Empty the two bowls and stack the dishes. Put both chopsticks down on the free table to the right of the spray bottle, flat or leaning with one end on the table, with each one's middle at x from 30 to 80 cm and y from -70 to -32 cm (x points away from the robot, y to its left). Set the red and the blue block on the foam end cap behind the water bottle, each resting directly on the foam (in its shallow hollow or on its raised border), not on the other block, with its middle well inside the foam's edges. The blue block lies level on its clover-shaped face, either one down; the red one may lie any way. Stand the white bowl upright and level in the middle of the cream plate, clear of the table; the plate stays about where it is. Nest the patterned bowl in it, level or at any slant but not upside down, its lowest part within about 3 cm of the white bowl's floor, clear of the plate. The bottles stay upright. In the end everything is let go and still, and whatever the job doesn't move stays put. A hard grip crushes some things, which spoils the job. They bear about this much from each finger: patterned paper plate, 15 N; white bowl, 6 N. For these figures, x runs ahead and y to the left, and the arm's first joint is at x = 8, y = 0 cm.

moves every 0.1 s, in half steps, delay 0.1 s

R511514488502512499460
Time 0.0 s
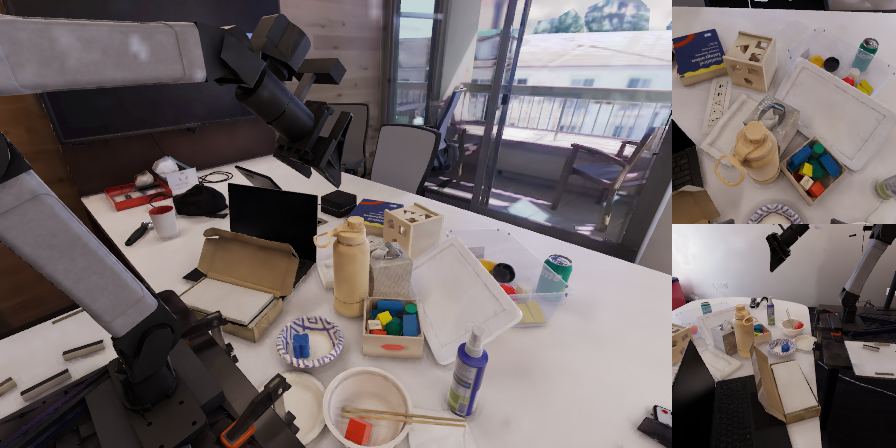C526 R494547386555566552569500427073

R522526480502524499460
R527552463501534502465
R527580447497542505486
R526596437495546509507
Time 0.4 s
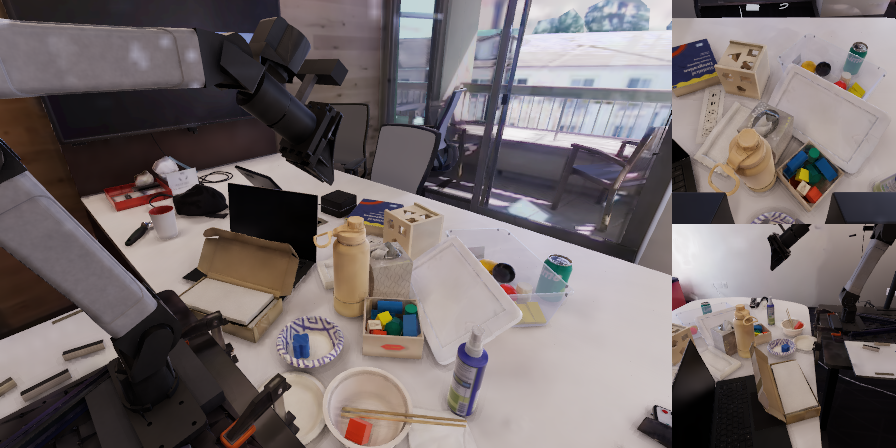C526 R496549385559563550563501423022

R525594439495548509500
R526588440498548507500
R526584440498548504500
R525584439498546504500
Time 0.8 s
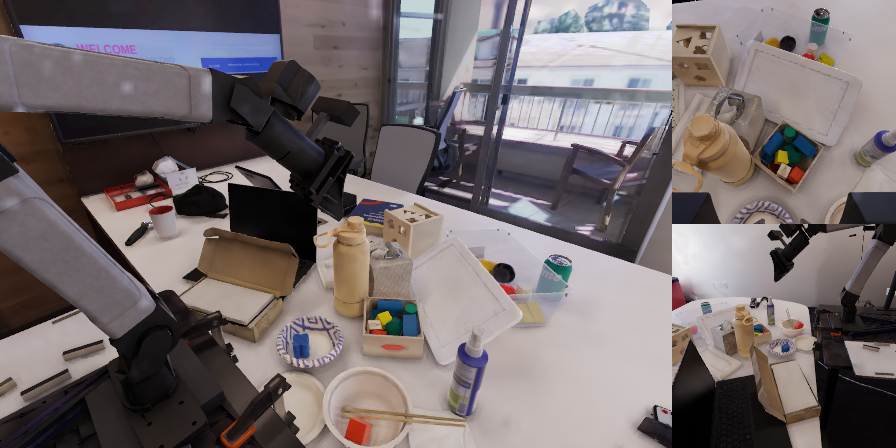C526 R499562377565568535547501412027

R525584439500546503500
R525586439500546503500
R522588438499546506500
R522592438499546506500
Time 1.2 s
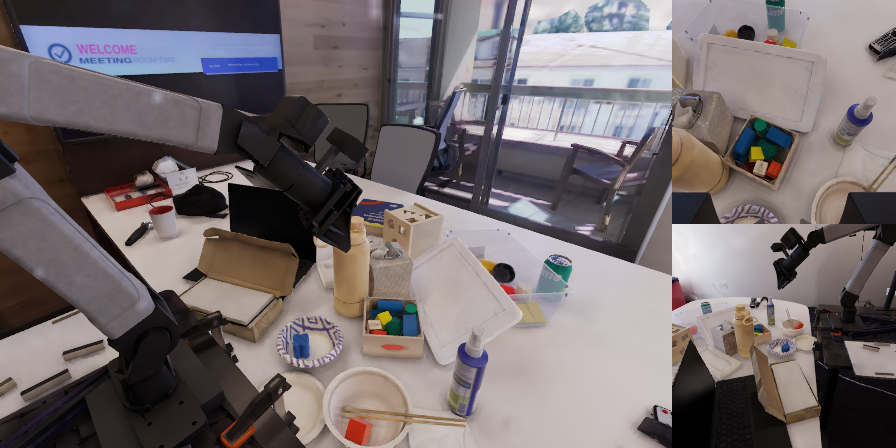C526 R502572369570568522528502404026

R519596438498546507500
R515602436499546508500
R512602436499546508500
R513598433499546508500
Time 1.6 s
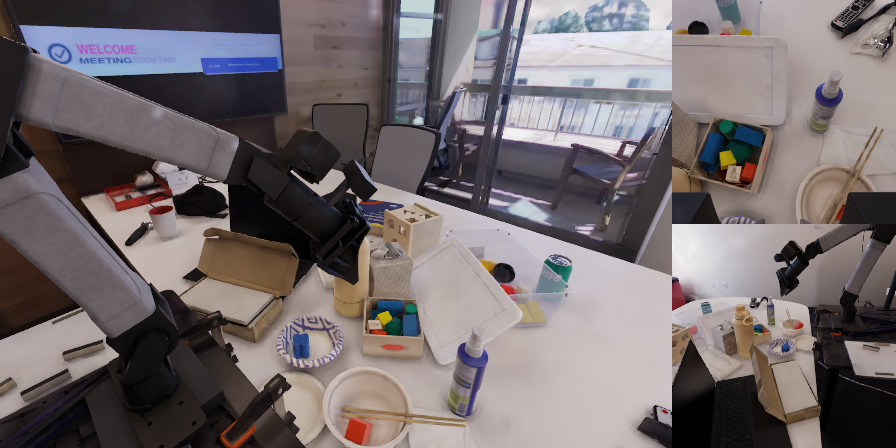C526 R506584361571570508508503400026

R511598434498548507500
R508596434499548506500
R505596434499548506500
R503596431501546507500
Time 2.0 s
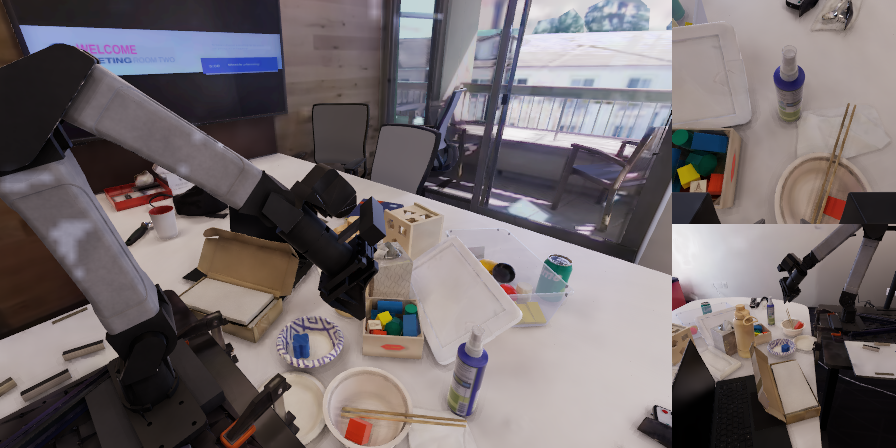C526 R509596353569572494487503401026

R500592433499542508500
R495570450498532507500
R493564457498526507500
R491558461497522505500
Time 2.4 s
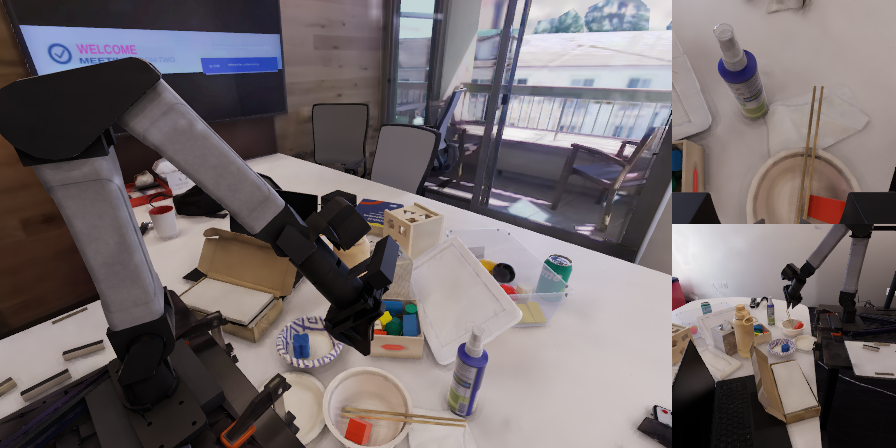C526 R511606346564575482470503405026

R489562458498522507500
R482560458496520508500
R478550466496514508500
R479544471496512508500
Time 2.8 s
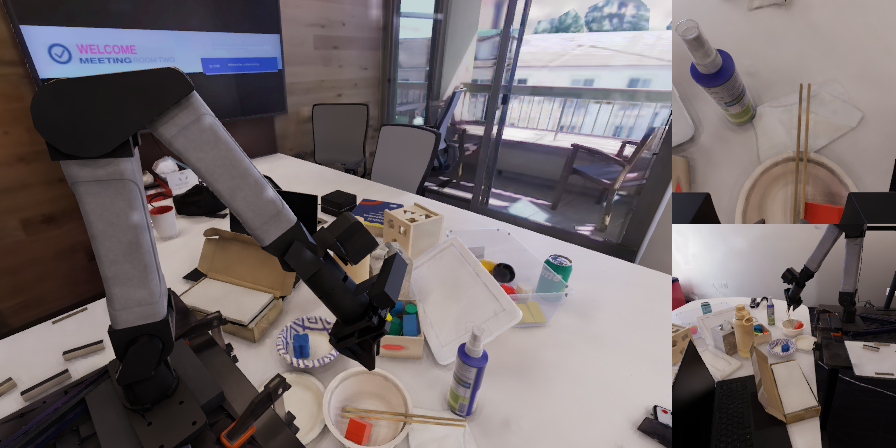C526 R513611343563575478463504407026

R479542474495510509500
R477546472495510509500
R476546471495510509500
R477544472495510509500
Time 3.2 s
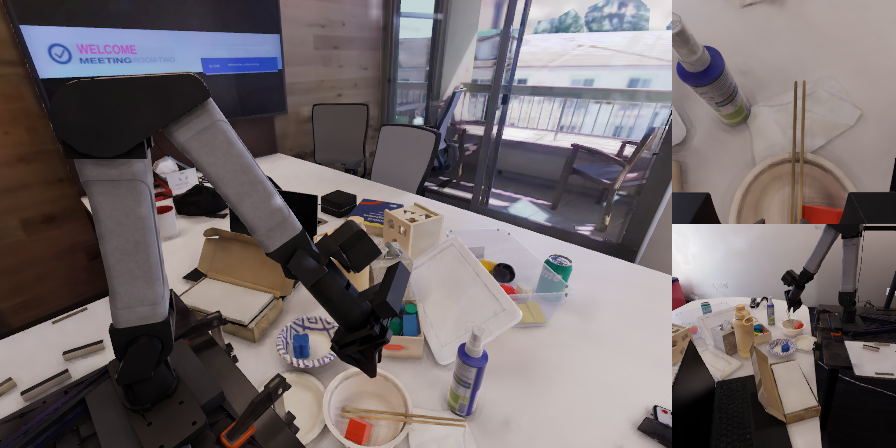C526 R513614341562575477461503408026

R477544472495510509500
R474540475495508509500
R474532477495508509500
R474526477495506507500
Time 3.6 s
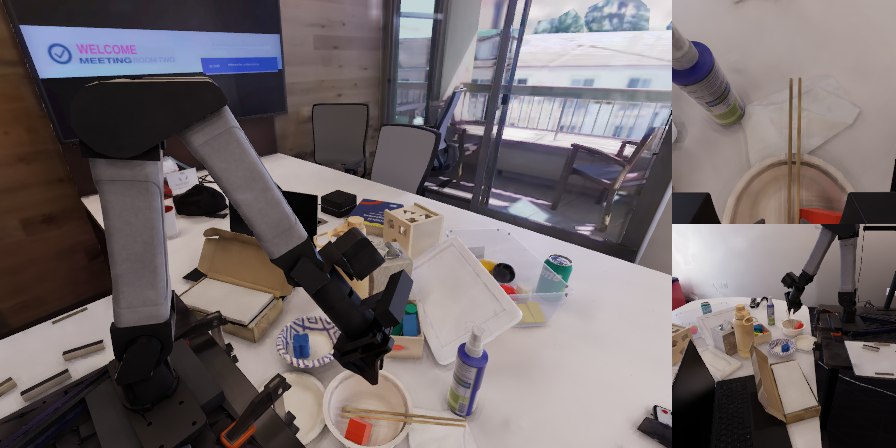C526 R514617340561576476460503408026

R472526479495506509500
R472526479495506509500
R470528478495506509500
R471526480495506509500
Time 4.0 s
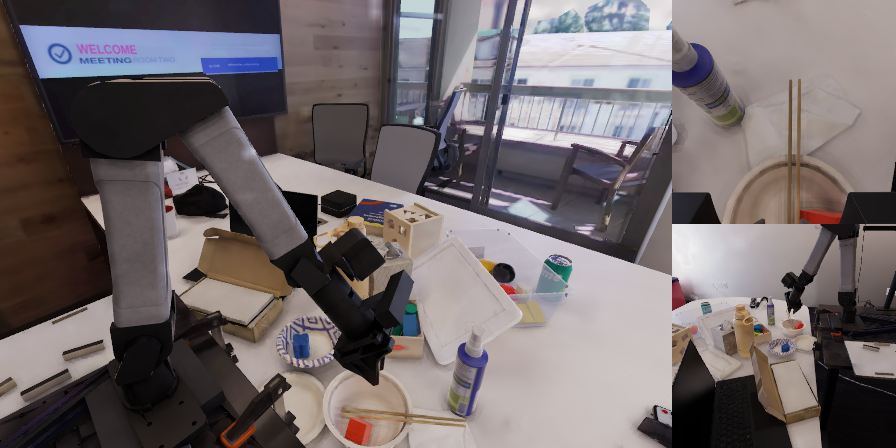C526 R514617340561576475459503409026

R477520485495504507500
R492508494
hold
hold
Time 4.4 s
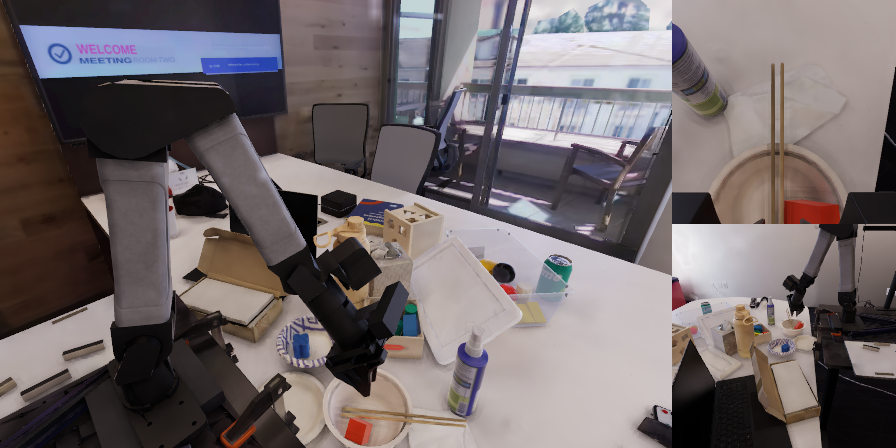C526 R510620338557577472458499409026

hold
hold
R521518504502498496500
R541538506504498492500
R544554500502498493500
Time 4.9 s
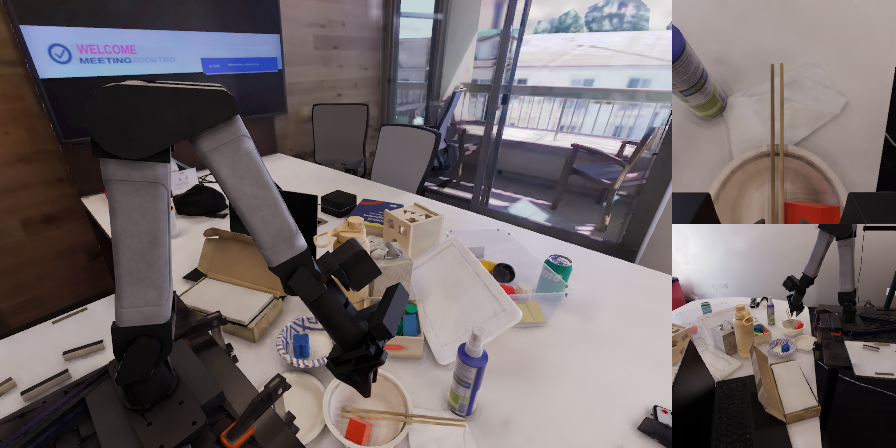C526 R511622337557577472457499410026

R548552502504496492500
R559536506504494489500
R567528510506492488500
R561520512507492489500
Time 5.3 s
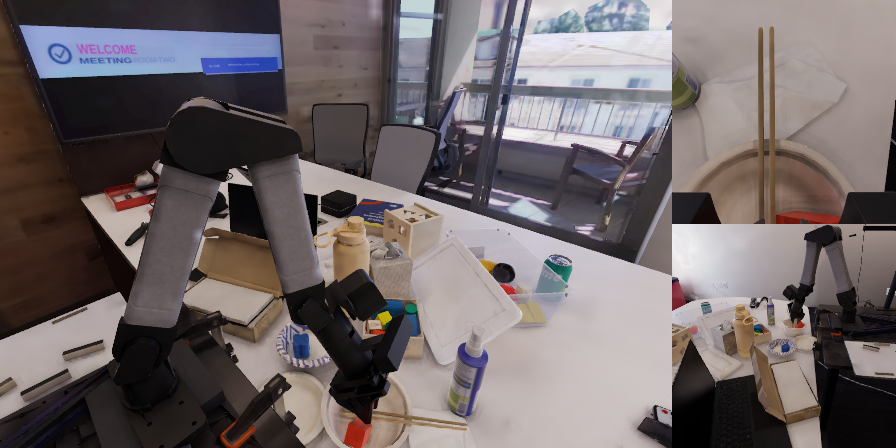C526 R512634335554578469454496411026

R544520510505492493500
R533512512505492496500
R530504514505490496500
R530498514505490496500
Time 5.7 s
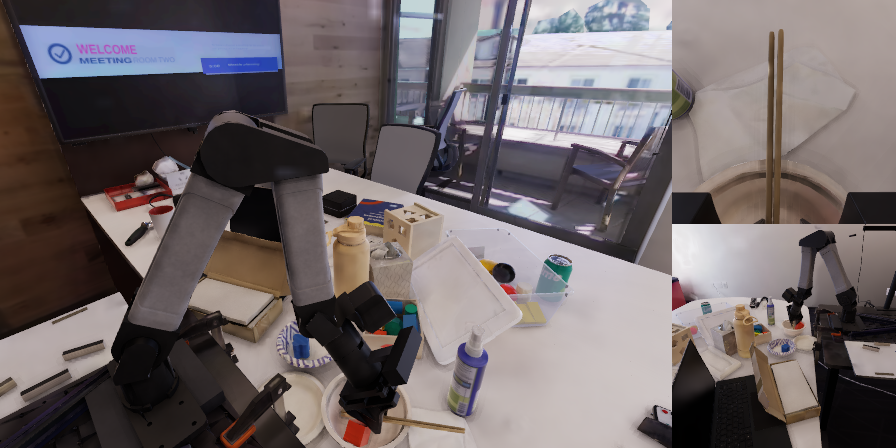C526 R515638334555577469454497411026

R527496514505492496500
R525496515505492496493
R523496515505492496493
R523496515505492496487
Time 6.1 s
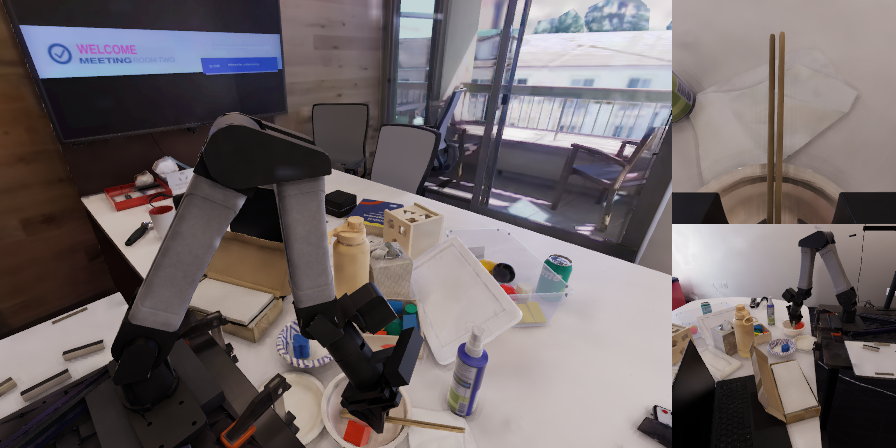C526 R516638333555577469454497411019

R523496515505492496490
R508480509502490506494
R489464499500492516495
R498434491501486517495
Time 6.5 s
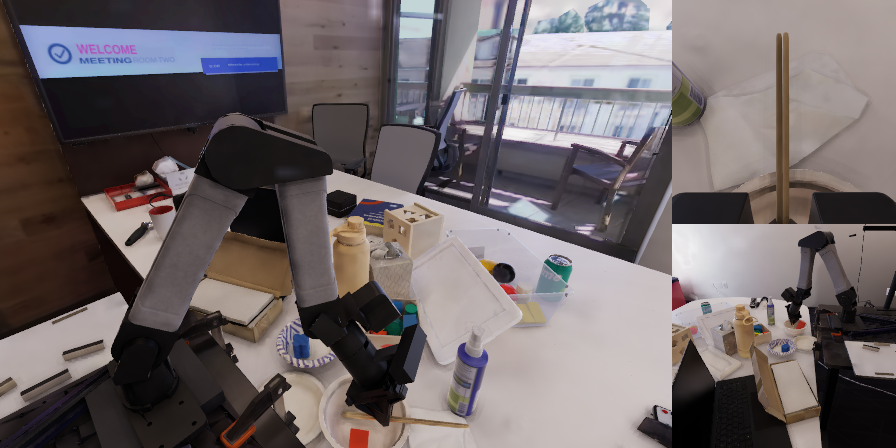C526 R518638335556577471456498410007

R517406489503482516495
R542414476506478513493
R549438465507476518493
R535478451506474529493
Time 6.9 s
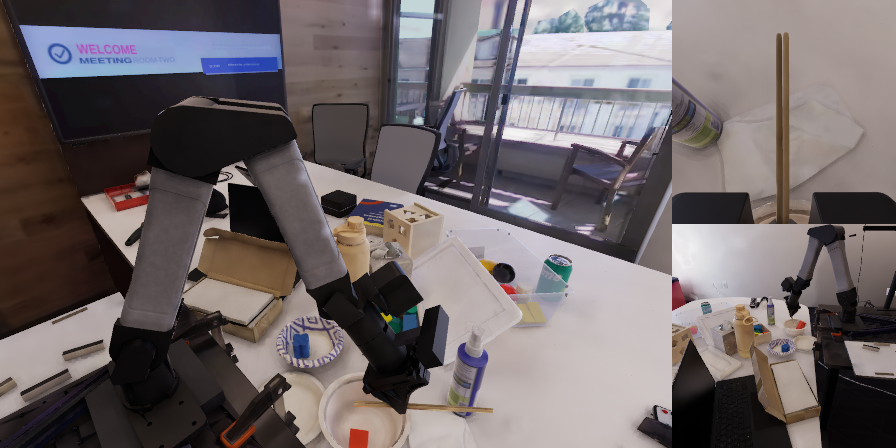C526 R526625331557579476462500408007

R520504445505472537493
R514522447504470540493
R505534449507466543493
R502536449507466543493
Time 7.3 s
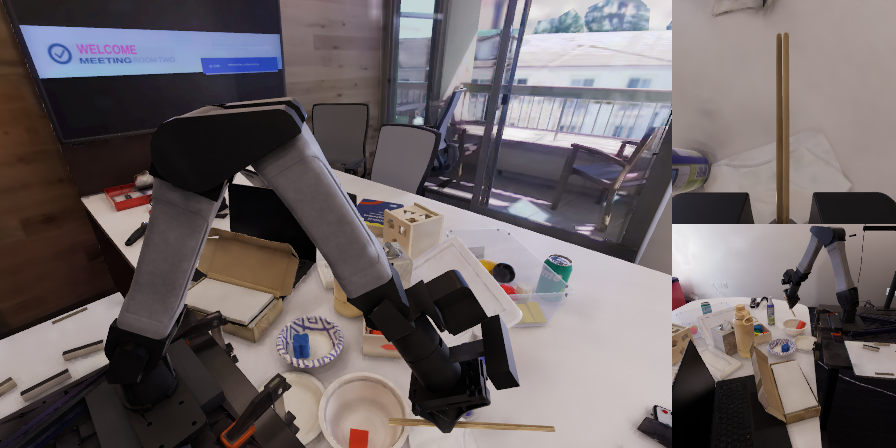C526 R538622320553583483469499405007

R505532449507464541493
R510530448507464538493
R508530450507466538493
R502532449506466536493
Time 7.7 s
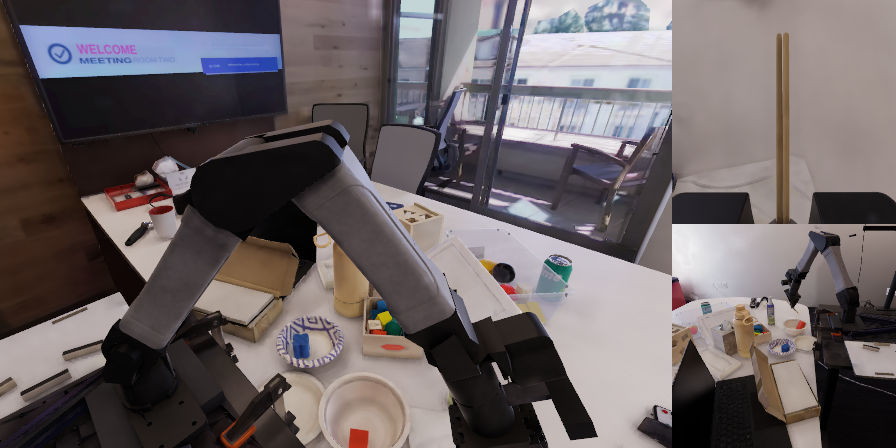C526 R547625309544589491482498402007

R498534447506466536493
R497534448507470533493
R500536449507472531493
R500540456506476526493
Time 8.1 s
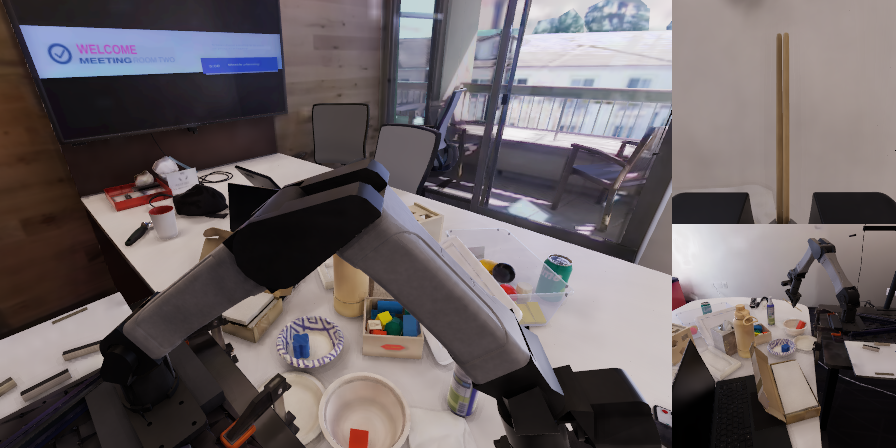C526 R555629297537593496495498400007

R499542464503480523493
R488536482504484520493
R481540495505488519493
R477540500505490516493
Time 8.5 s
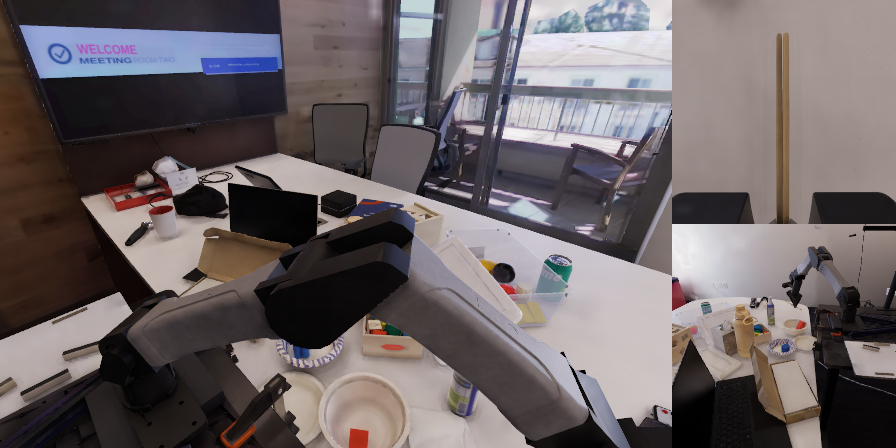C526 R560634289534594498503497400007

R484542500504494515493
R483538498504496512493
R481526502504498512493
R478522505503498510493
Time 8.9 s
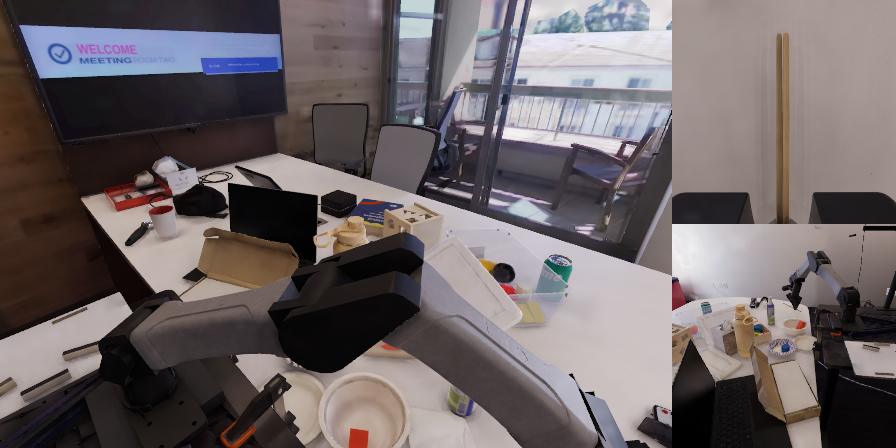C526 R561640288532595500506498400007

R479520506503498510493
R481522508503498510493
R481528508503498510493
R481528508503498510493
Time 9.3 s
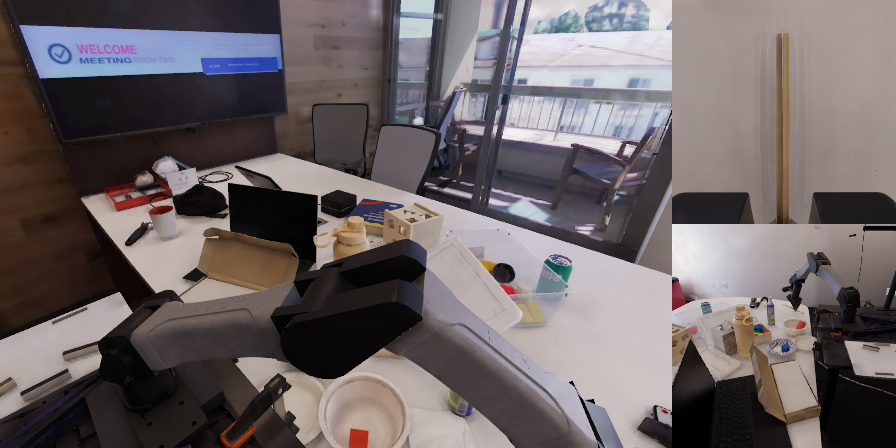C526 R561642287531595500506498400007

R481524508503498507493
R485516507503500507493
R487510506502500506493
R487510506502500506493
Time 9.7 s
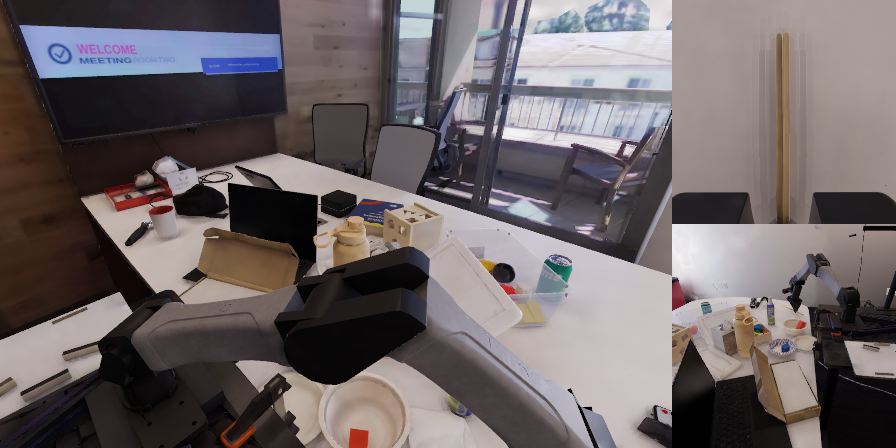C526 R560644288530596501507499400007

R487510506502500506493
R487510506502500506493
R487510506502500506493
R487510506502500506493
R487508506
R488504504
R491502505
R493500503
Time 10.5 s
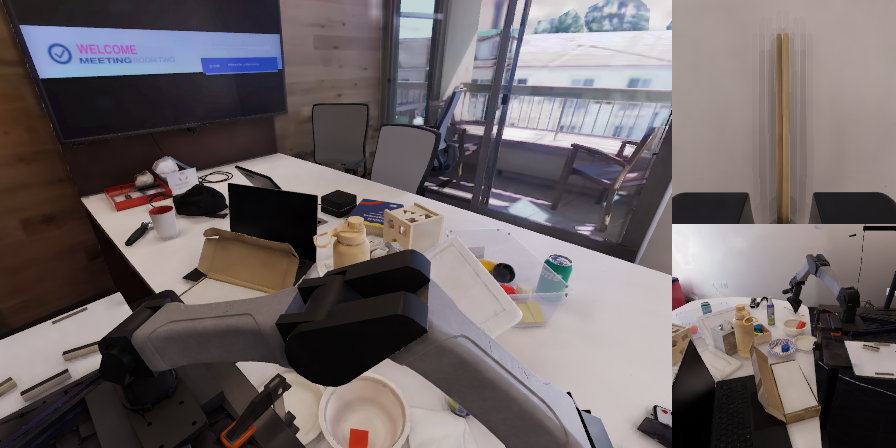C526 R559645288528596501507499400007

R494500502
hold
hold
hold
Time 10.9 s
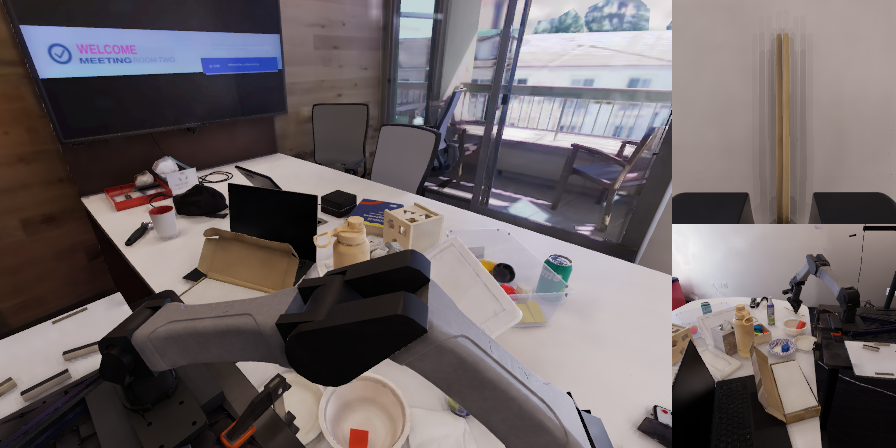C526 R558645288527596502507500400007

hold
R500500500500500500515
R500500500500500500515
R496478501501500502515
R490456503501498504500
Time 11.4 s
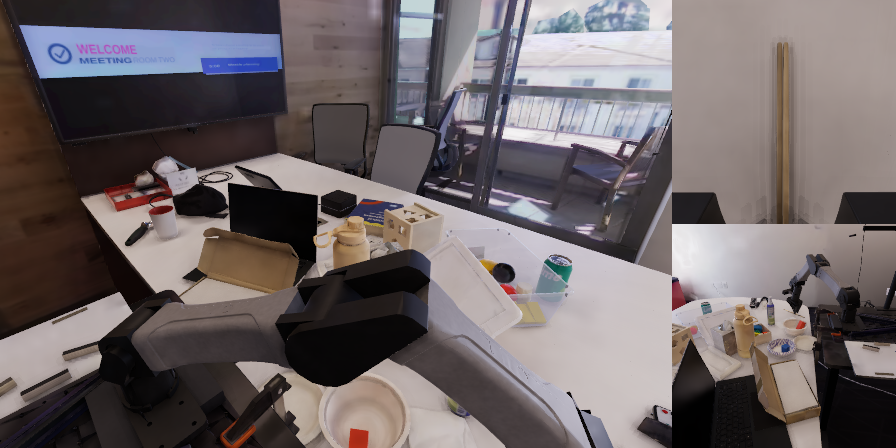C526 R558645288527596502507500400023

R482432510499490506500
R480410514498480504500
R467384529495468504500
R458366544493458503500
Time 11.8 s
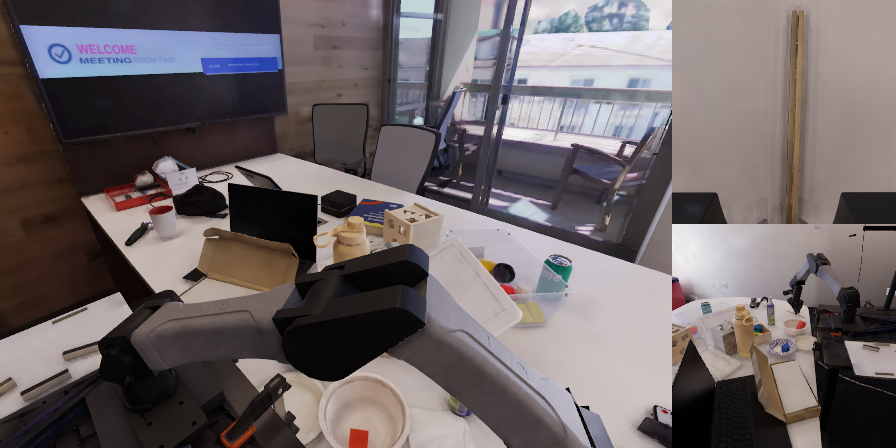C526 R552643290520598504511502401023

R453372553493454503500
R455386562493452503500
R455412562491454505500
R447428556491456508500
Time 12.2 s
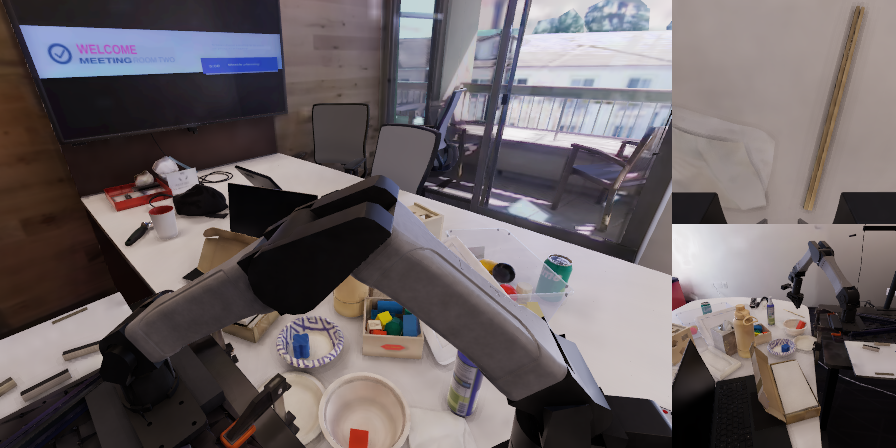C526 R544628297514599507530502405023

R444438548488456507500
R446440544487456506500
R449440544485456504500
R453442543484456503500
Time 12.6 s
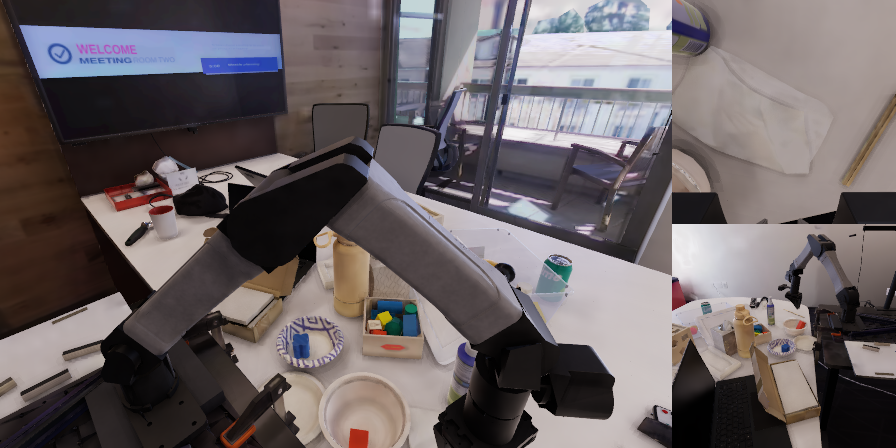C526 R534623307505600508549505413023

R450446543483456501523
R446452541481456502523
R445454540483458501514
R448456540482458500500
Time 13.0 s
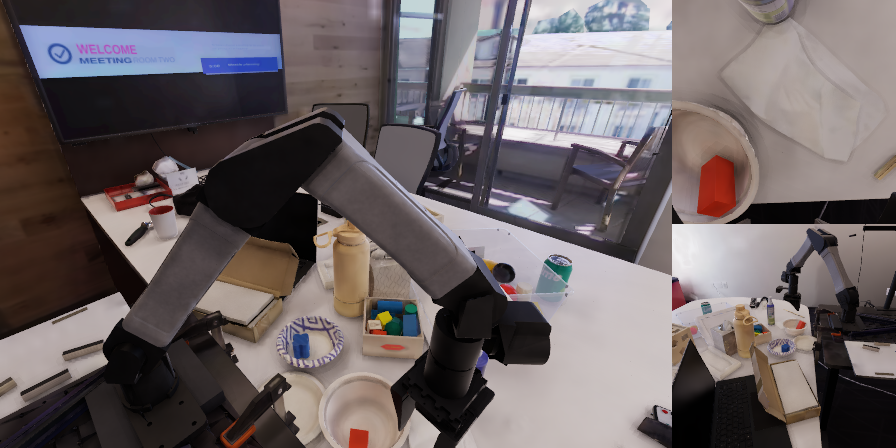C526 R523619316498600505566505425048

R448456540482458497500
R453460538483462495500
R471464524487470493500
R481472518487476490500
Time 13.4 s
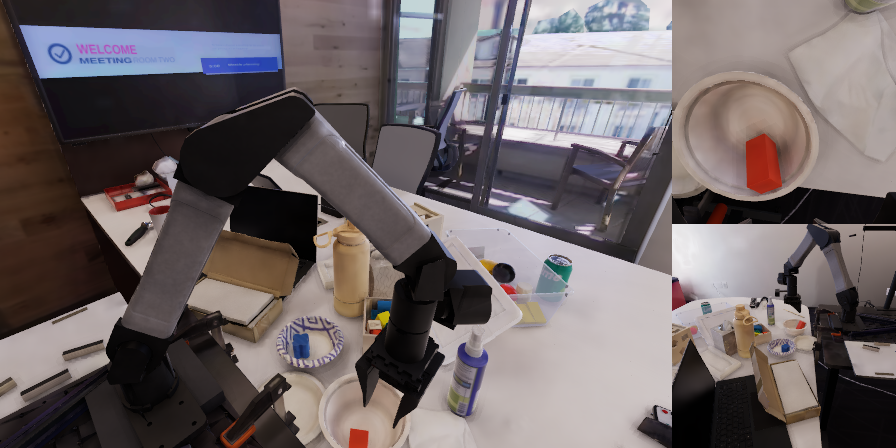C526 R513616325492600500579506439046

R484476513488478489500
R486480514488480489500
R495480517490480488500
R509480511493486485500
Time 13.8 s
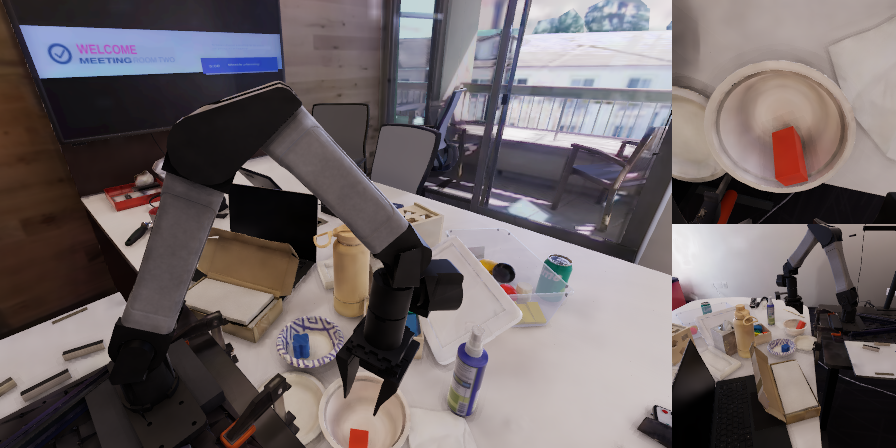C526 R506615328489599496584507447046

R515484506495488484500
R517490502493490482500
R517494505493490482500
R518496506495490484500
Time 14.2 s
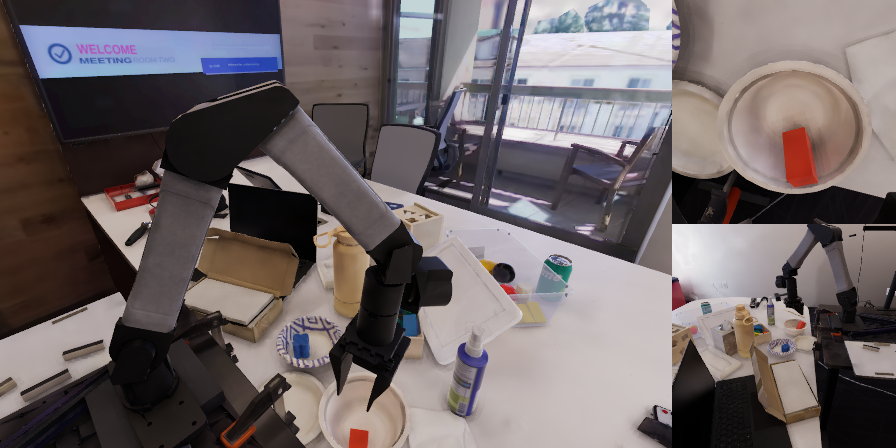C526 R504616330488599495586508450046

R519496508495490484500
R521494504496490483500
R520492502495492484500
R523490500495494484500
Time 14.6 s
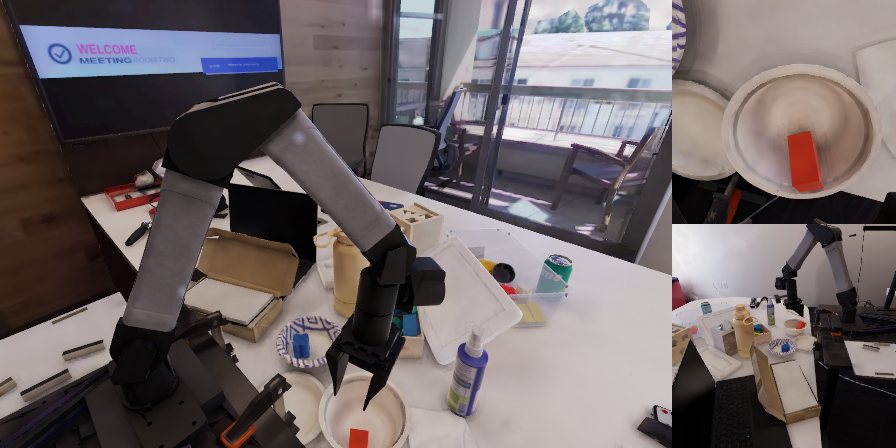C526 R503617331488599494588508452046

R527486501496494483500
R527488501496494483500
R526486500496494483500
R523486500496496485500
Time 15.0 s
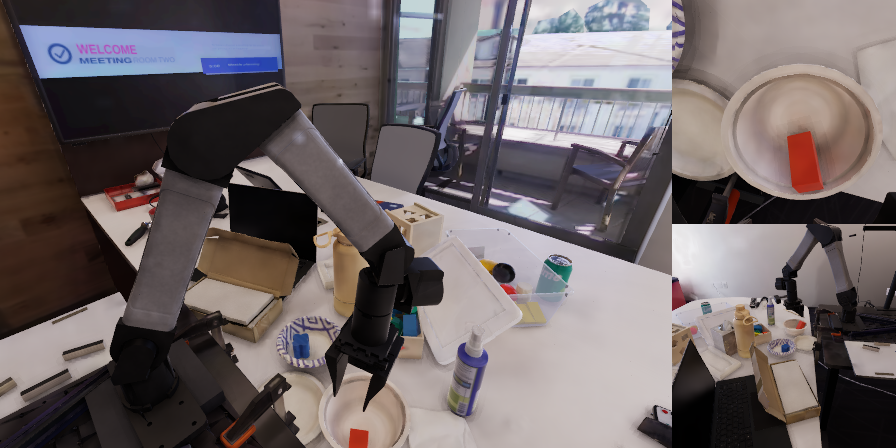C526 R503617331490599494588506453046

R517488499498498488500
R512494498498498494500
hold
hold
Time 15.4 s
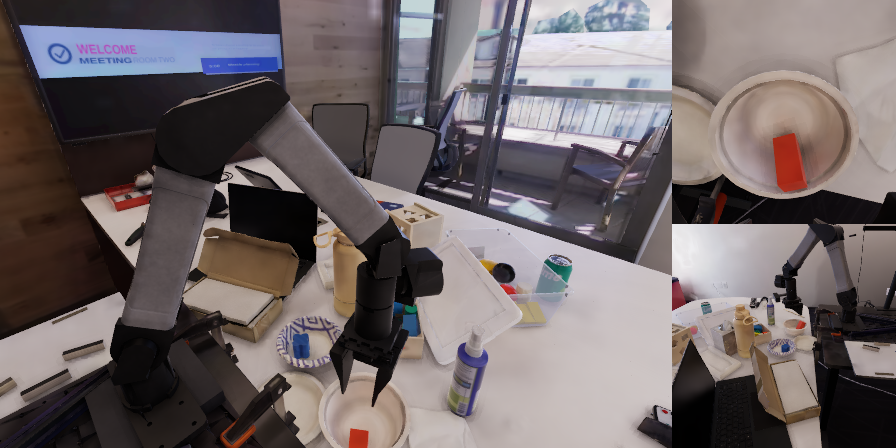C526 R506615331496600492589500455046

R496502501
R496502501
R496502501
R496502501
R496502501
R496502501
R496502501
R494502499
R509520492500486497500
R524538485501470492500
R522556480501464494500
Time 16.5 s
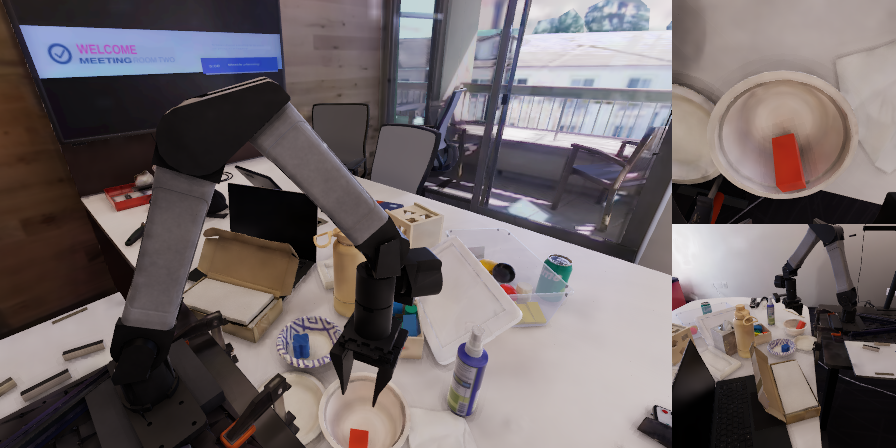C526 R506616330497600492591499458046

R517568473499466496500
R513572474497472497500
R507570474496480498500
R511564478497488497500
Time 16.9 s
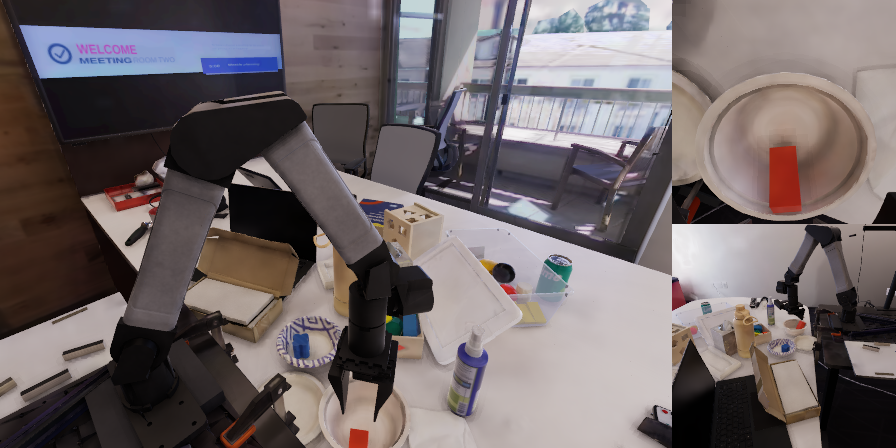C526 R506625329498600491597499474046

R515560483499494496500
R510550487500498497500
R504542486499500498500
R500532487
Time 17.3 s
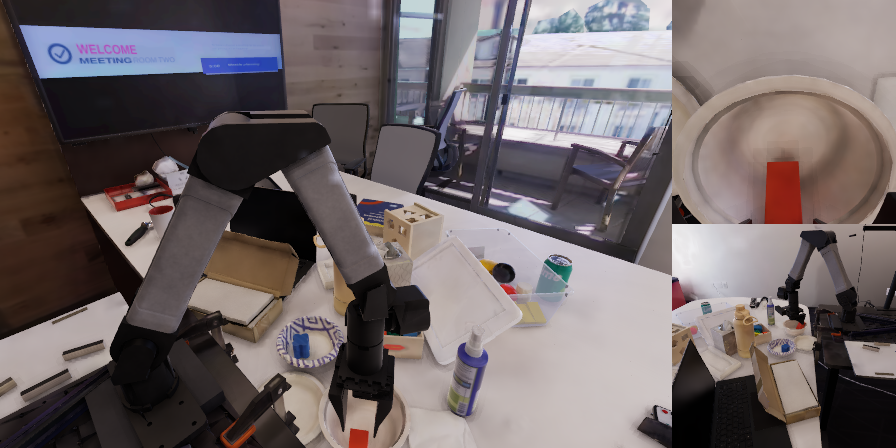C526 R506632328499600491598499478046

R498526488498502501500
R498520488
R501518489
R501514489498502501493
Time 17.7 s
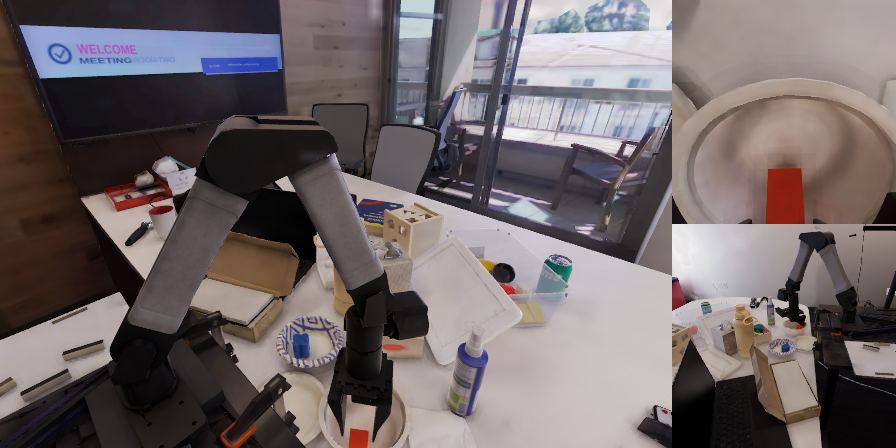C526 R506634327498600491598500479046

R501514489498502501493
R501514489498502501487
R501514489498504501487
R490484488498502507493
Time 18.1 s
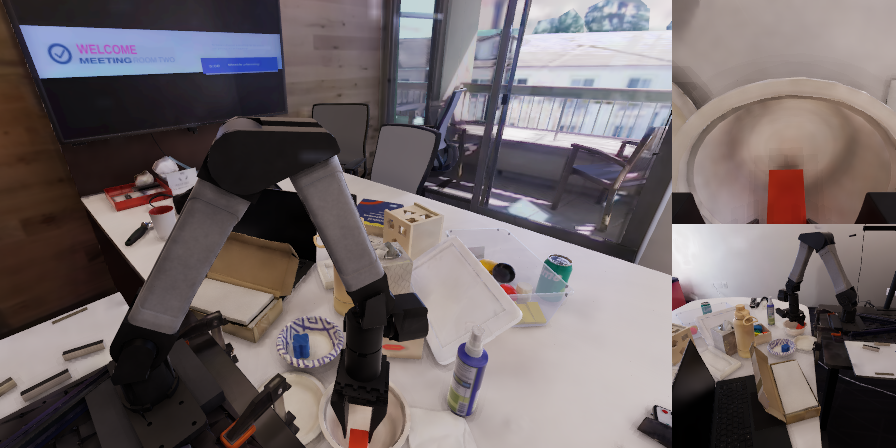C526 R506635327498600491598500479031

R477456488496502511487
R469420494499510514493
R467386504500518513493
R478362539505532506487
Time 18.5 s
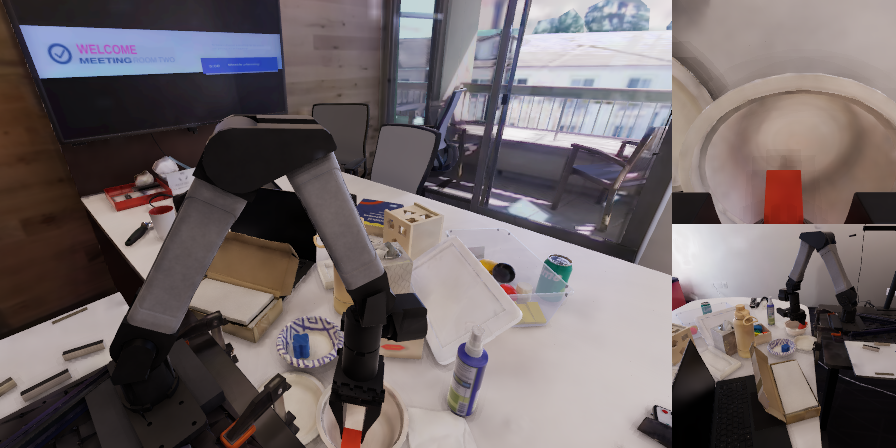C526 R503631326493599490597505478026

R485358574510542502493
R482368605515550503493
R470380628521552506493
R456388633523556509490
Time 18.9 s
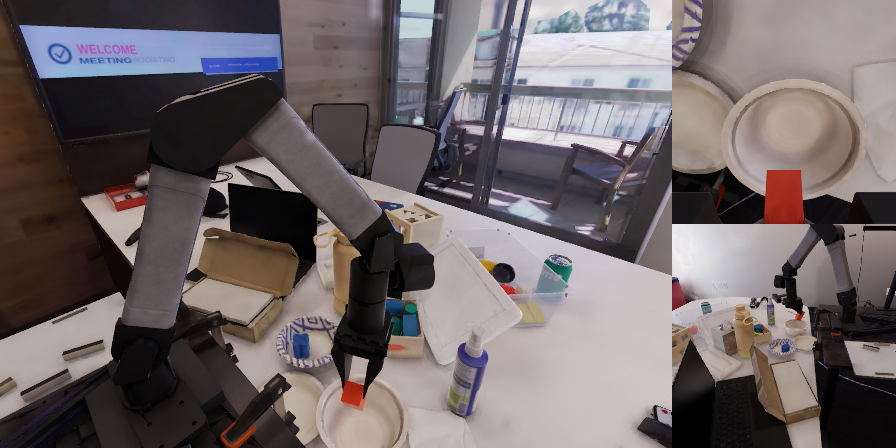C526 R504613335495600493593502463026

R454390633523560509490
R456390633523560507490
R460388638524558504490
R464398624521550501490
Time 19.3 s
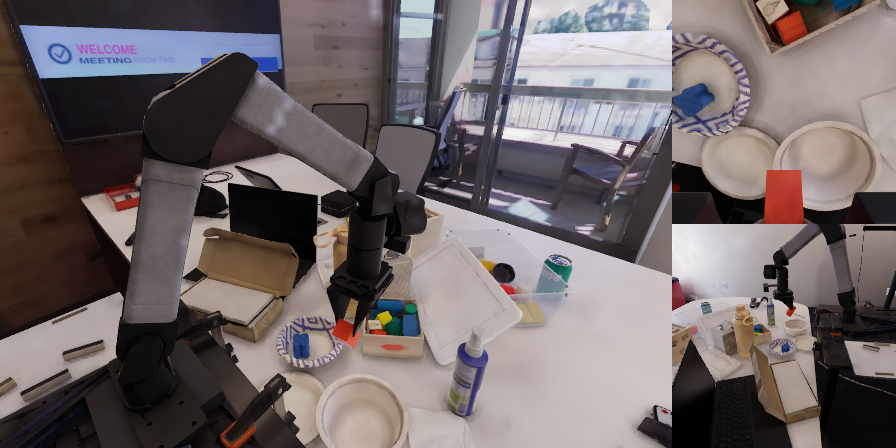C526 R502600354495600503583506444026

R467408609520542499490
R467418596518538500490
R469422589517536499490
R471424591516536497490
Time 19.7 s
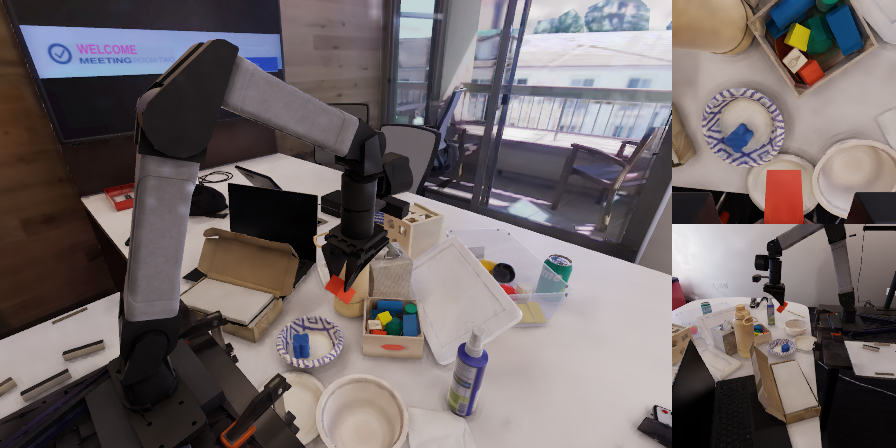C526 R500591370498599511573508432026

R472424595517534496490
R472426595516532495490
R472428592516532495490
R474432591514530491490
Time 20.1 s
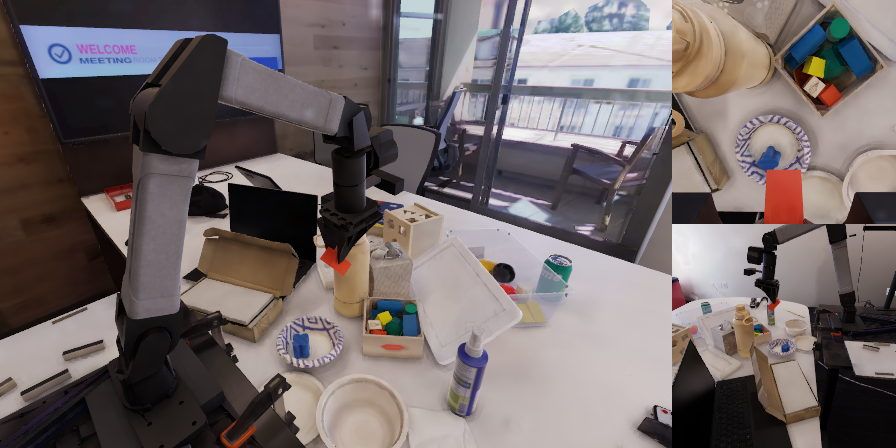C526 R497584384504599516564510424026

R475438587511528491490
R478448587508526491490
R480458586504526489490
R481476585501524489490
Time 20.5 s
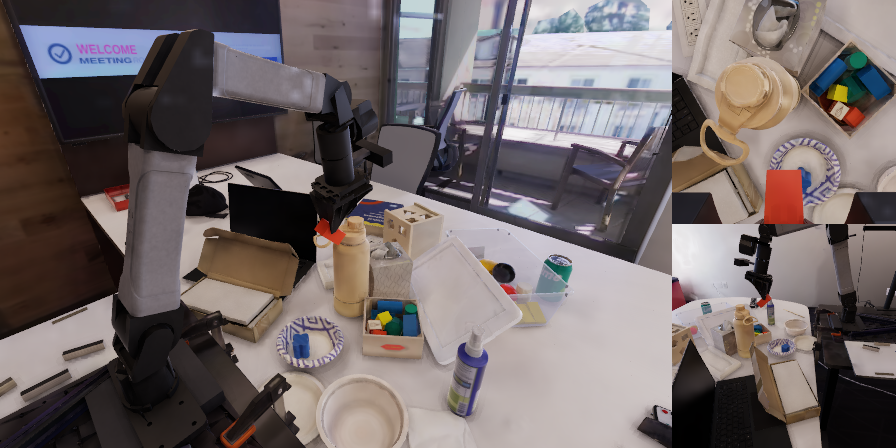C526 R495576399513596523558512420026

R482488582497522487490
R484498582496518485490
R488502584496514483490
R491510584496510480490
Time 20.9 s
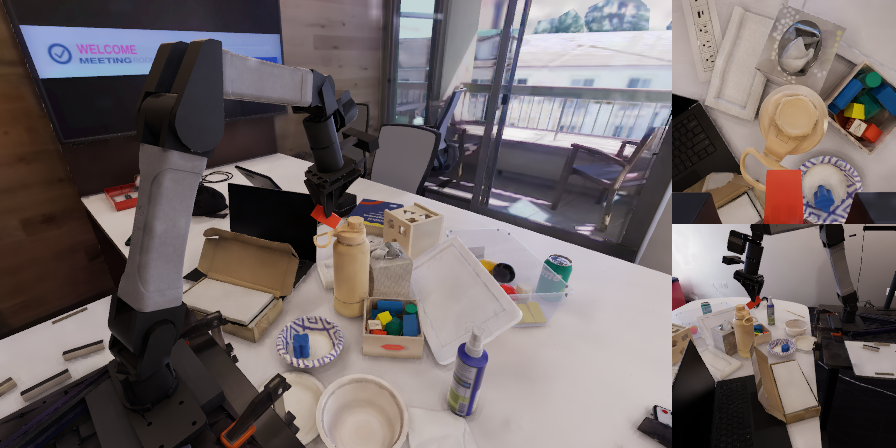C526 R492575413521595522555507417026

R493516583497510477490
R497522585498508476490
R502524588503508475490
R512528591509508472490
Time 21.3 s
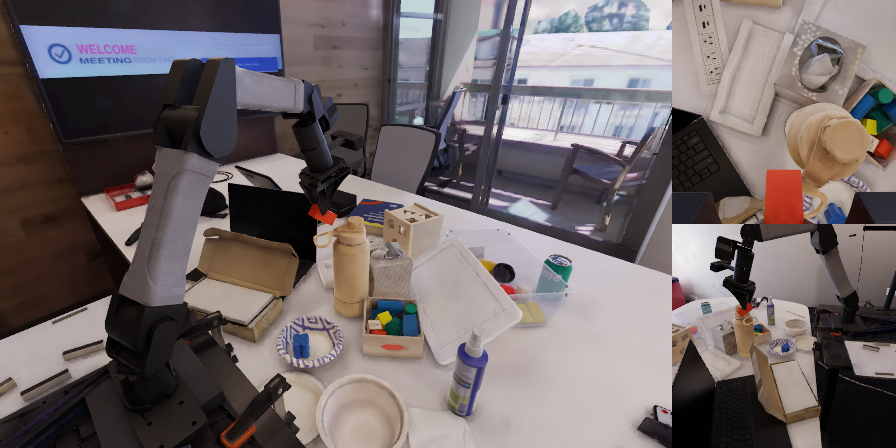C526 R490580425530594518556498417026

R518530591510508471490
R523534592514508470490
R526538595517508471490
R529542590520508471490
